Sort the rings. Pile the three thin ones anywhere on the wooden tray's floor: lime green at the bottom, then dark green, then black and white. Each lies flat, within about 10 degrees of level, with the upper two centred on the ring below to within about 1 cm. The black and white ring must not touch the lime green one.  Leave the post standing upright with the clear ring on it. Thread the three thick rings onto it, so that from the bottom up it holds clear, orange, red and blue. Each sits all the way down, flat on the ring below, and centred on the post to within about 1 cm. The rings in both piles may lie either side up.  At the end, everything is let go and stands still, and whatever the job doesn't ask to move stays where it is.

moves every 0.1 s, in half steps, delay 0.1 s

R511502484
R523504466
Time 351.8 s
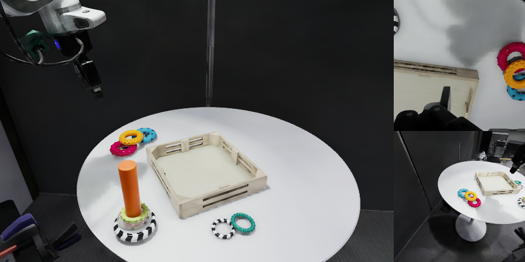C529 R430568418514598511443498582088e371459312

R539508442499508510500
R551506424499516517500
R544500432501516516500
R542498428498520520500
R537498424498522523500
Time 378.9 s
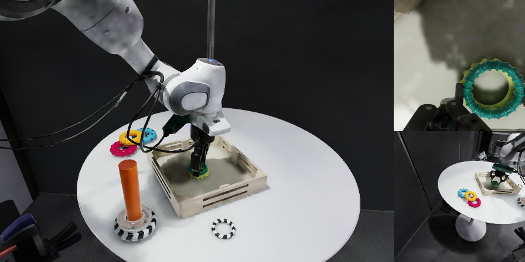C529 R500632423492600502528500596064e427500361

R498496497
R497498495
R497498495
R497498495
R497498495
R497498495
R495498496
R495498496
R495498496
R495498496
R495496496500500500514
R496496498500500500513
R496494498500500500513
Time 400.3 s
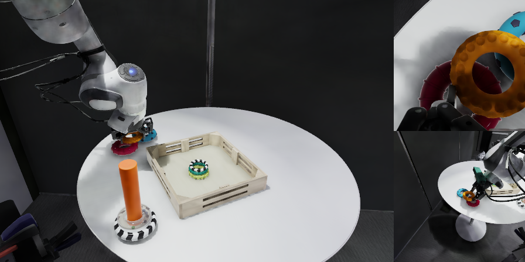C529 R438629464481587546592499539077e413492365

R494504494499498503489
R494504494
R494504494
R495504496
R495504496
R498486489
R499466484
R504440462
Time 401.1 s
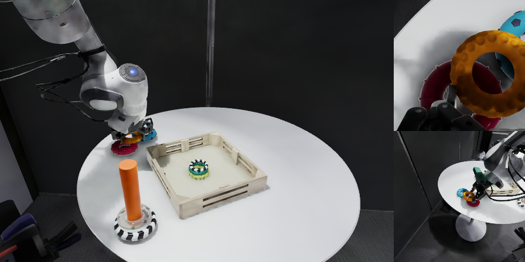C529 R438629464480587546592501540077e413491364

R512416440
R520392409
R526372388
R519390407
R517392397
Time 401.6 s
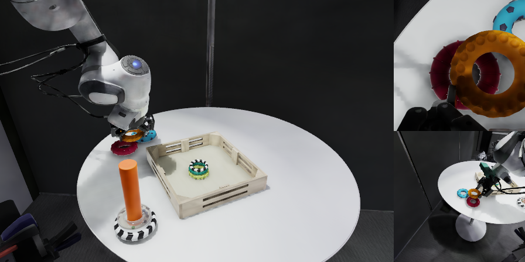C529 R441620454478587545592503540077e411483357

R517396385
R517404382
R518408384
R517412392
R509428421503500493490
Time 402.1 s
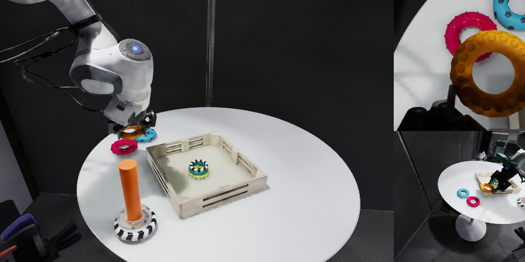C529 R446607434478587545592503540077e405471343

R508432424503500493490
R510432420501498494490
R514430410
R515438427504498495490
R515436424504500495490
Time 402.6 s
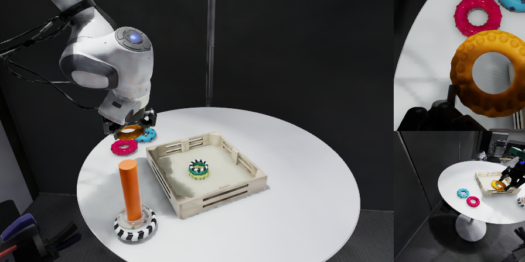C529 R448600422477587544592504540077e400466334

R515436419503500493490
R517434411503500493490
R513440428503500493490
R514440425503500493490
R513440420503498493490
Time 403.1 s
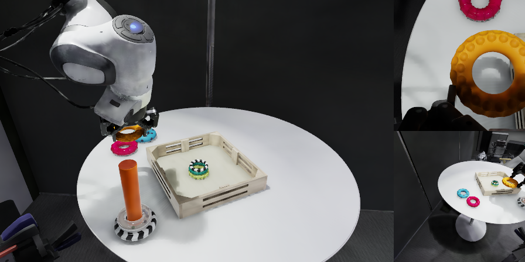C529 R452593408477587545592504540077e393462325

R517438411503498493490
R516444428503500493490
R516446425505500492490
R514446422503500493490
R517446411503500493490
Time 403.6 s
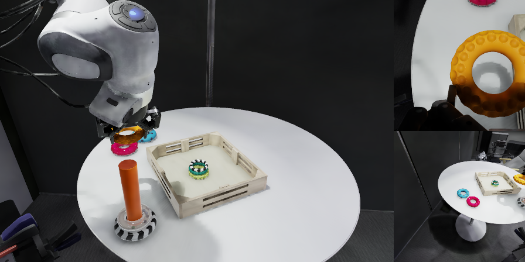C529 R455588396477587544592504540077e388460318

R513452430503500493490
R515454427505500492490
R514458425505498492490
R515462427503498493490
R516468428503500493490
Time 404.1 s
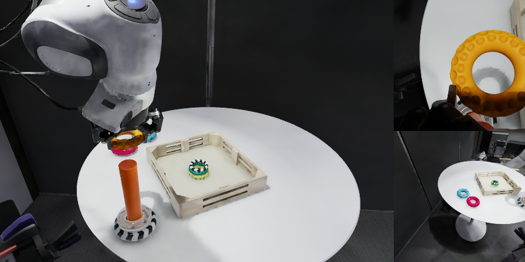C529 R458583381477586545591504540076e383459312

R516474435503500493490
R511478443503500493490
R508480457503500493490
R507488467502500492490
R505492475502500492490
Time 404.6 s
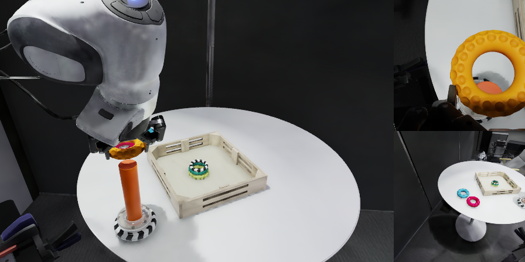C529 R460582371477586545592504540076e381459310

R505494478502498492490
R506496480502500492490
R510496482502500492490
R512498485502500492490
R511502488502500492490
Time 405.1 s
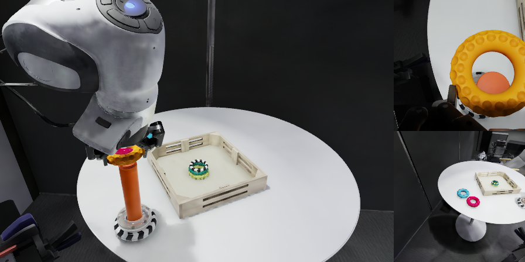C529 R460584369476586545591504540076e381459309

R513502491502500492490
R515500493502500492490
R516498495502502492490
R517494496502502492490
R517492496501502490490
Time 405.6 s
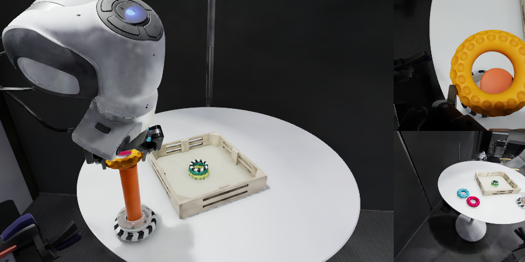C529 R459585368475586545591505541075e382459310

R518492498501502490460
R515492498502502492460
R510492501503502493460
R504492502502502496460
R501494502502502496460
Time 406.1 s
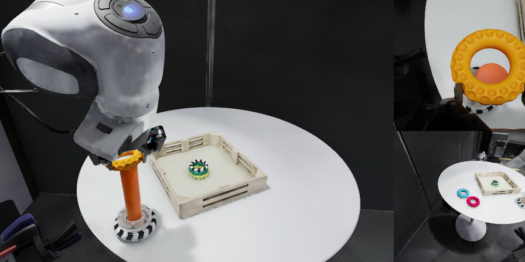C529 R462584367478587545591501541061e381459309

R497496502501502497460
R493506500500500500460
R489516498497500502464
R493516500497500502476
R498510501498500501486
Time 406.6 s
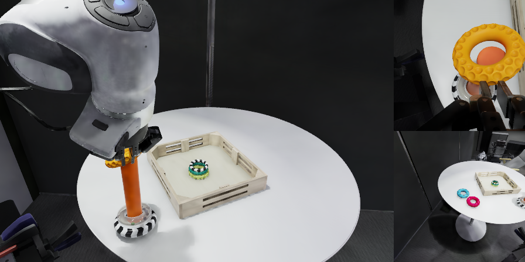C529 R461584367480586546592500540005e380459308

R500500500
R500500500
hold
hold
R503496501
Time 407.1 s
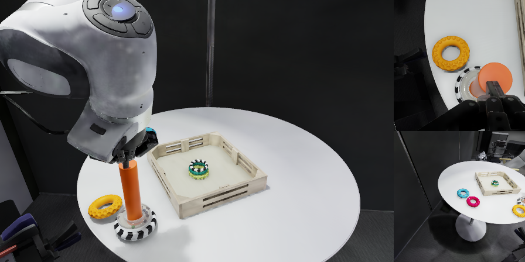C529 R460585367479587545592501540001e380459309

R503496501
R503496501
R501490502500494500540
R501486502499486498540
R499478503496470498540
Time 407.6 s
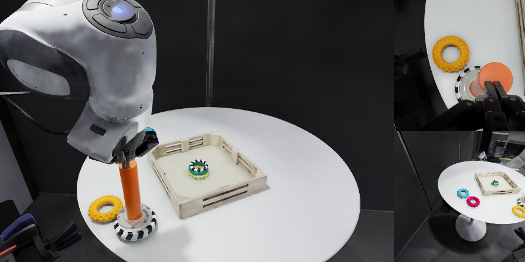C529 R460585367480587545591500541009e380459309

R495472503494456499540
R490468506493448500540
R488468510493444500540
R484472515490440499540
R479474518490440499537
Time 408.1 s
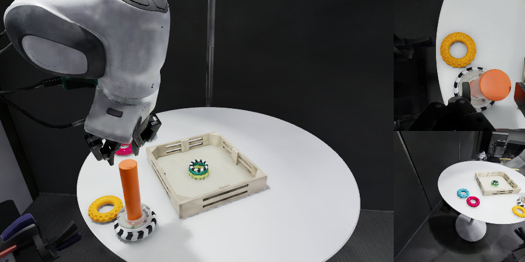C529 R459580368473589537578497563055e380459309

R475478523490440499528
R471478525490440499519
R468482525490440499509
R467484526492440498500
R465486527492440498500
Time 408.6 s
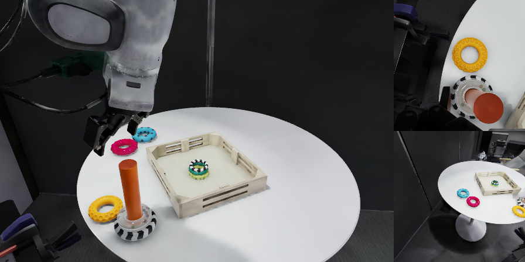C529 R453577373466591523550497587088e381459311

R463486528491440496500
R462488529491440496500
R460488530491440496500
R461492532492440495500
R461494532492440495500
